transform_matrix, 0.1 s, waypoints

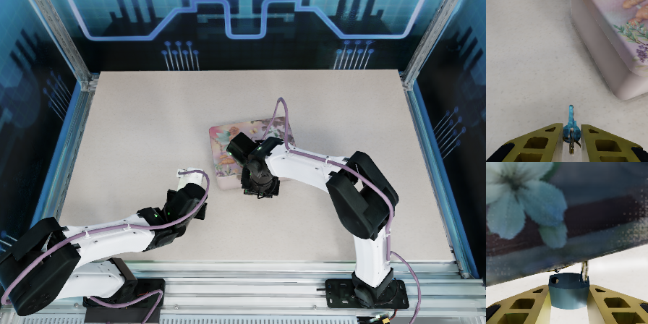R 270 -36 49, 12 5 -99, -13 -99 -6, 23. L 260 140 77, 77 -11 -63, -18 -98 -5, 13. Camera -165 -5 967, 50 1 -86, 1 -100 -1
right matrix: 0.985 -0.130 0.116 0.270 -0.136 -0.990 0.046 -0.036 0.109 -0.061 -0.992 0.049; gripper: 0.023
left matrix: 0.611 -0.181 0.771 0.260 -0.152 -0.982 -0.111 0.140 0.777 -0.049 -0.628 0.077; gripper: 0.013

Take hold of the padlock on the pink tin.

right matrix: 0.899 -0.253 0.357 0.284 -0.340 -0.918 0.205 -0.028 0.276 -0.306 -0.911 0.053; gripper: 0.000
left matrix: 0.693 -0.285 0.662 0.267 -0.229 -0.958 -0.173 0.168 0.684 -0.032 -0.729 0.031; gripper: 0.000
